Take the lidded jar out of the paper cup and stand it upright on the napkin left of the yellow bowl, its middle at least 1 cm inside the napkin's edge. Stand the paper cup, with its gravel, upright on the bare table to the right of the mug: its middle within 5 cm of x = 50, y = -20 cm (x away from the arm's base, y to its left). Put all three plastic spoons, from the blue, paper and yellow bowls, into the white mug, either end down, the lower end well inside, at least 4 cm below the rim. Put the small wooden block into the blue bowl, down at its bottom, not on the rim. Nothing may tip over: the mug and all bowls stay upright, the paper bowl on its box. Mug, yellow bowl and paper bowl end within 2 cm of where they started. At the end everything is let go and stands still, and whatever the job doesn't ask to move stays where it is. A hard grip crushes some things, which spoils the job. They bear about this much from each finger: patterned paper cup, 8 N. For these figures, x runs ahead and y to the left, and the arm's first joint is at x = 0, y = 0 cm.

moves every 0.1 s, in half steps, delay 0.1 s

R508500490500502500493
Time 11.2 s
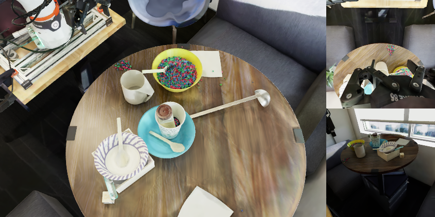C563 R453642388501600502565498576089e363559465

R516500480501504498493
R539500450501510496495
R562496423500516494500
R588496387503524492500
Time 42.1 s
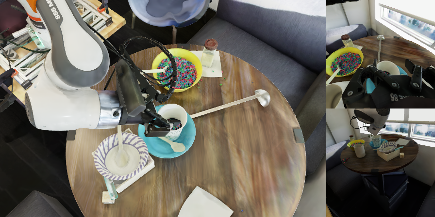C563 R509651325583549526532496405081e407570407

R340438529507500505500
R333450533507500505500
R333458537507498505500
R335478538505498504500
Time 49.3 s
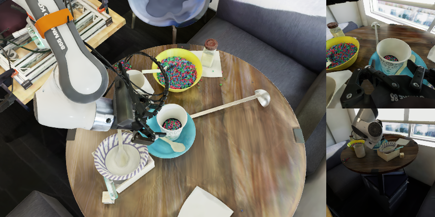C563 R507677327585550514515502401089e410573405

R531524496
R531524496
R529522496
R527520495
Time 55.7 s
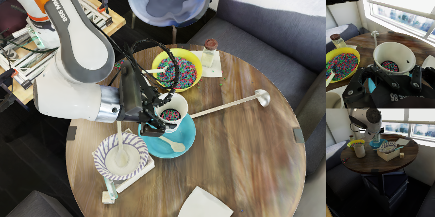C563 R511659326586550513516499401078e408568411

R409450516
R393454521
R382454521
R380456520
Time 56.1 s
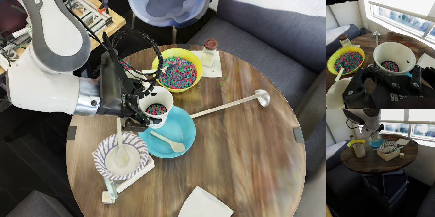C563 R498653327585551514516500401078e402564416

R378458520
R379464518
R380470514
R383486511
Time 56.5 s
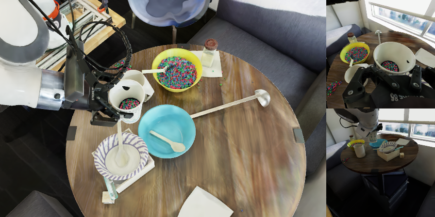C563 R479648328585551514515501401078e394560421

R385500507
R391524507
R395542507
R404562508
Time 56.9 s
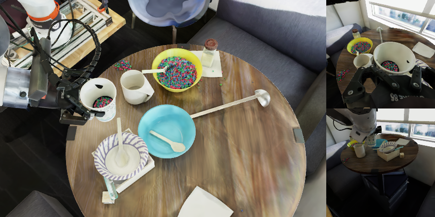C563 R462650328585551514514502401078e389559424

R411572506
R420584503
R428592499
R446592495
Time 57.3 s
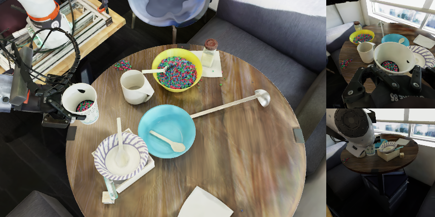C563 R450659330585550513514502401078e388559422

R462588493
R482568491
R493548489495498496500
R501524485495500496500
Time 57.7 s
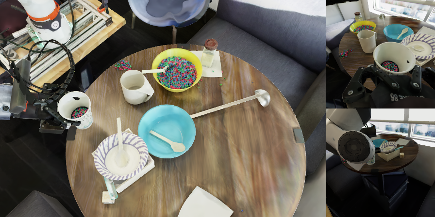C563 R444672332584552515516503401078e389561416

R504508482494502494500
R503500480494502494500
R503498480493502495500
R502498482493502495500
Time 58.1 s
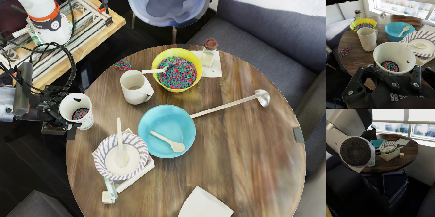C563 R444673332584552515516503401078e390562415

R502498482493502495500
R502500482495502496500
R503502486
R503504491
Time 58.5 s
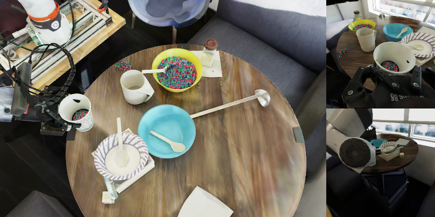C563 R444673330586550513515500401078e390562414

R504504495
R503502499
hold
hold
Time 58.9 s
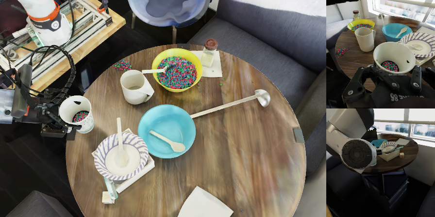C563 R444673329586550513515500401078e390563413

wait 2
R499508502
R499518502
R499528502
R500536500
R500536500
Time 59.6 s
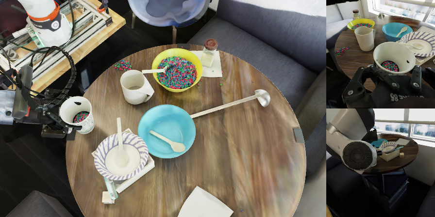C563 R444675329586550513515501401078e390563412

R500530500
R501524498
R499518496
R499512496
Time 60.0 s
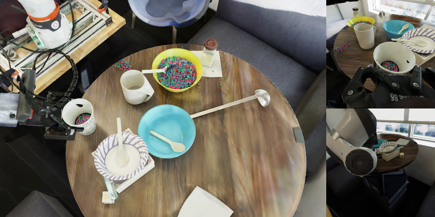C563 R444679330586549514515501401078e391565410

R499510496
R499510496497500501510
R499510497497500501510
R499510497499500502508
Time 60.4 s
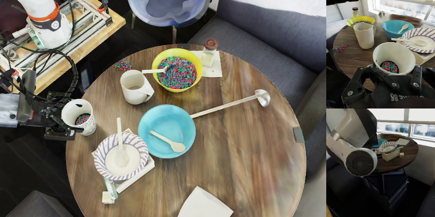C563 R444679330586549513515500401085e391565409

R498510499
R500510500
R500508500
R500504500
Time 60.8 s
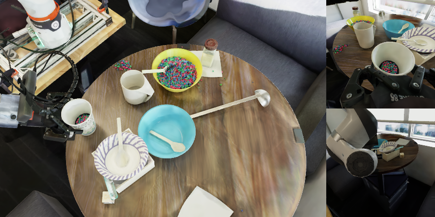C563 R444680330586549514515501401088e391565409

hold
hold
hold
hold
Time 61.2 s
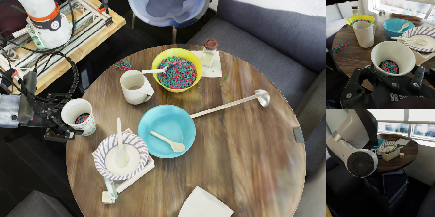C563 R444681330586550513515500401088e391565409

hold
R487492500
R477486500
R452472497
R432458501
R425444502496488501500
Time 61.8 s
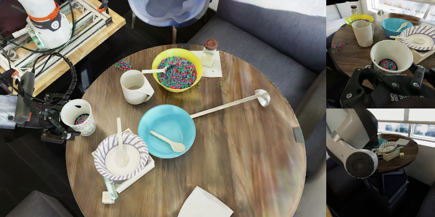C563 R440680328585551511514499401088e390565409

R428434506491480501500
R438424507482462502500
R447422506475448506500
R457422506469438508500
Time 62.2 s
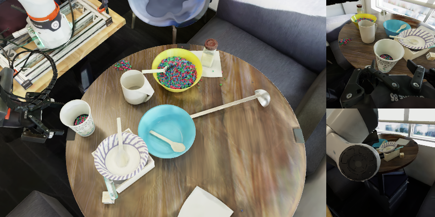C563 R431671326583553517526491404088e387564411

R464426504469434510500
R490436505469432510500
R513448505469432510500
R551462506468430512460
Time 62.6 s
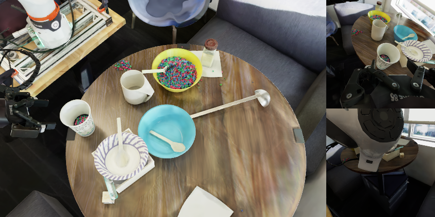C563 R429660325573561530554475420088e388564411

R576476508467428514460
R603486510467428514460
R616494508467428514462
R631502503467430516472
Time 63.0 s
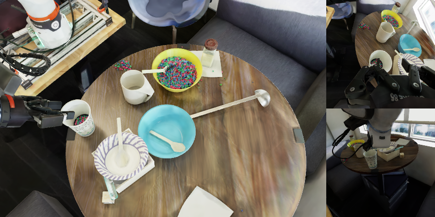C563 R444655326558571540578466448055e393565410

R640510496465432515482
R648516490462434516492
R652520487462434516500
R643526482460434515500
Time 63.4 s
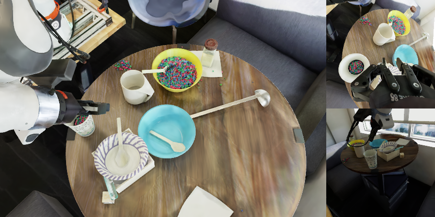C563 R469655328540581542592464483037e402568408

R636530477460432515500
R622538470461432514500
R611542464461434514500
R597550456461434514500
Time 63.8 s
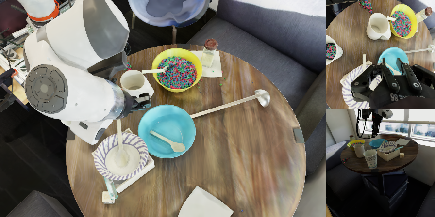C563 R490658327523591535592468521037e413574404

R585554452460434515500
R570562449460434515500
R558566446458434515500
R539570444461436514500
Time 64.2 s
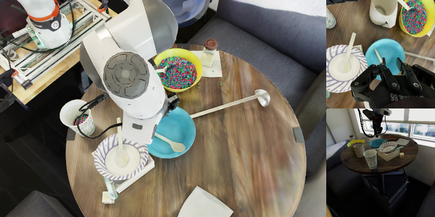C563 R502665323511596524583478551037e421582401

R524570445463438514500
R510556455470452512500
R501540462477464511500
R492522474485478507500
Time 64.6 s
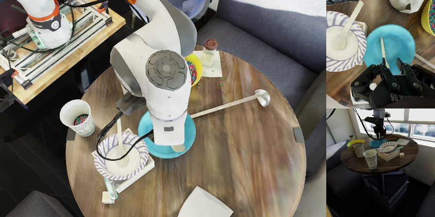C563 R508676317502600508565492575037e427587401

R490508481491486507500
R486502486494492506500
R487502489495494507500
R486502491495496507500
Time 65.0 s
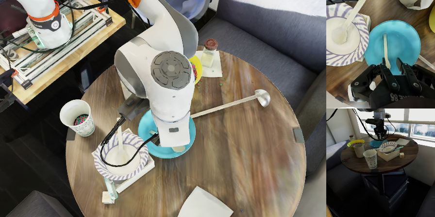C563 R508676316502600506562494578037e428588400

R486502491495496507500
R488502491496496505500
R491502495
R496502499
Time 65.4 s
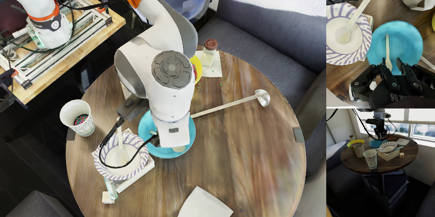C563 R507677315500600505561497579037e428588400

hold
hold
hold
hold
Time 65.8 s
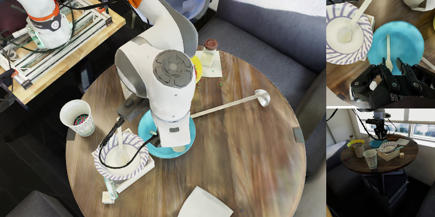C563 R507677315499600504560497580037e429588401

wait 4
R499510502499502502500
R501522503
R503552503497502503500
R505578504494502504500
R505578504495502502500
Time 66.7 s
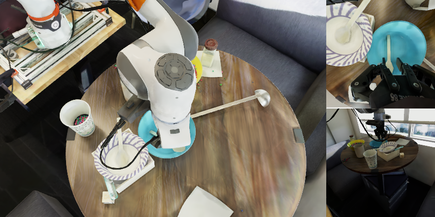C563 R507682315498600504560498580037e430589400

R502568505495504502500
R499540502496506501500
R497516501496506501500
R497502501498506499500
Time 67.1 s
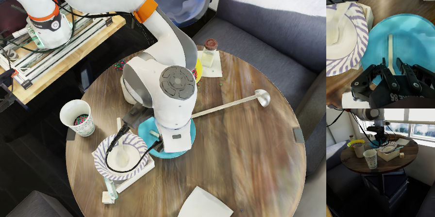C563 R507691315497600502559500581037e431592400

R499498502498506499500
R499498502498506499463
R499498502498506499463
R499498502498506499467
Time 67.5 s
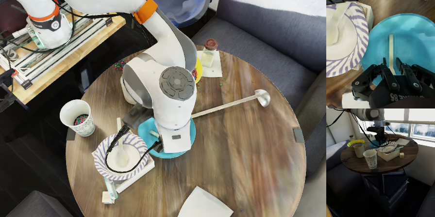C563 R507691315497600502559500581024e431592400

R499498502498506499477
R499498504498504499486
R499500504498502499488
R495486509500502500488
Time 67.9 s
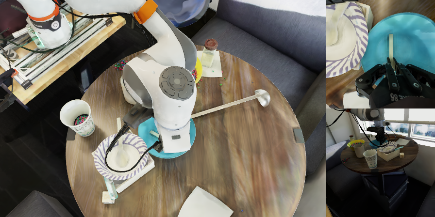C563 R507691315497600502561501579012e431591400

R490472511500502500488
R486444516491508497490
R481420518484516492490
R477390528471528485490
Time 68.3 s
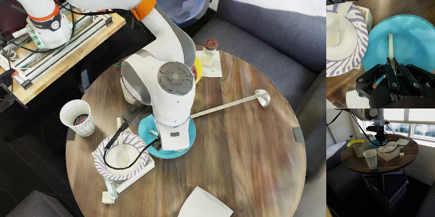C563 R507687315499600498564503577012e429586403

R472370537462536482490
R459360555457542478490
R448358573454546475490
R432364592454548475490
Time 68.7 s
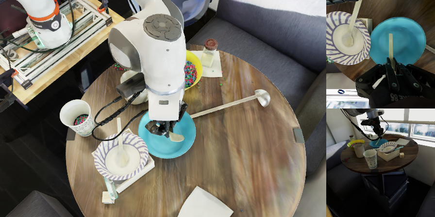C563 R506667316506596474579512560012e420572416

R421370605453548472490
R413398615455546471490
R430434594470532476490
R429452591470532476490
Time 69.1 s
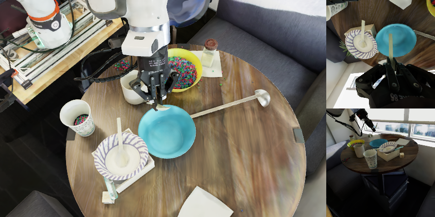C563 R497650330508585449592514537012e404560431

R447470559480524484490
R443482562472528483490
R458486546477522487490
R443492562468530484490
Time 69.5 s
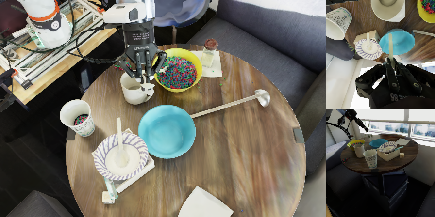C563 R491648338509579439596510526012e392556438

R436498564466536483490
R426504569459540483490
R434500553467534486490
R445494533472528490490
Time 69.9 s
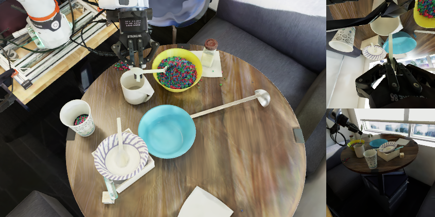C563 R483653352505567426600502509012e385555443

R462482505481518495490
R475474487485514499490
R485470477491510501490
R488468474491508501490
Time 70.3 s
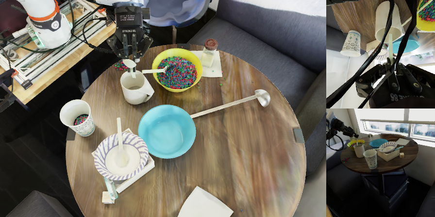C563 R480654356503563422600499503012e383555446

R490470475492506504490
R490472475492506504490
R495476479492504504490
R501482485
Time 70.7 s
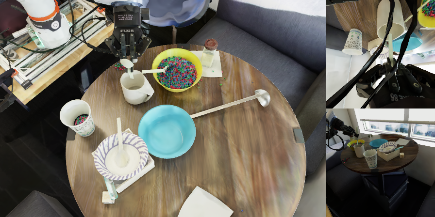C563 R478652354501561421600500501012e382555446

R505488491
R504496495
R503500497
R503504499
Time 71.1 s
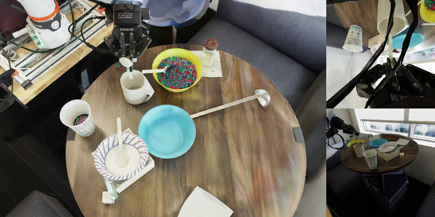C563 R478650353500560420600500500012e382555447

R503506499
R503506499
R503506499
R503504499
hold
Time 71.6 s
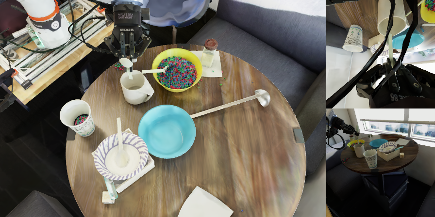C563 R478650353500560420600501501012e383555446

hold
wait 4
R501514503
R501528503
R501556509
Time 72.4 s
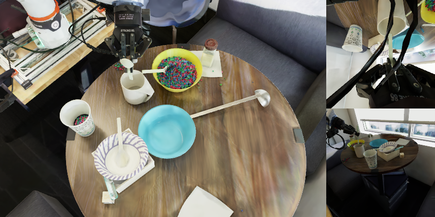C563 R479651353500560420600502501012e384555446

R501580515
R501600522
R501610526504502495490
R502596524505502493490
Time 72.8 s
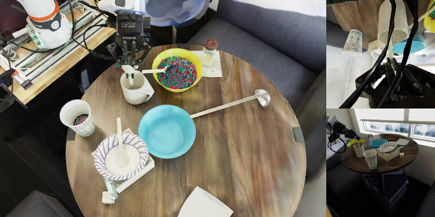C563 R478662354499559419600504501012e390555443

R503578522505502493490
R503548516503500492490
R502526513503500492490
R502512511503500492529
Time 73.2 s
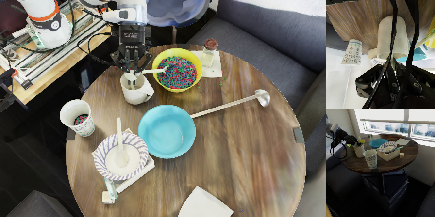C563 R479671356498560420600504501012e395556440

R501508509503500492529
R501506509503500492529
R501506509503500492519
R499506508503500492510
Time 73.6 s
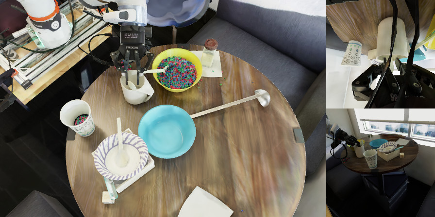C563 R479672356499560420600503501040e396556440

R495504507
R494502504
R495498502
R497496503
